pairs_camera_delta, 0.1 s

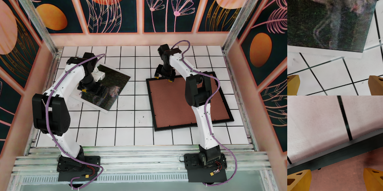R 121 -103 1116, -7 38 92, 96 29 -5, 60. L -255 -12 956, 1 46 89, 93 31 -17, 78. Camera 948, 0 -50 -87

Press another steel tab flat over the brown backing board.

R: position x=+7 y=-12 z=-2 rotation rx=+2.6 ry=+1.1 rz=+1.1 | L: position x=+0 y=+0 z=+0 rotation rx=+0.0 ry=+0.0 rz=+0.0 grip=+1
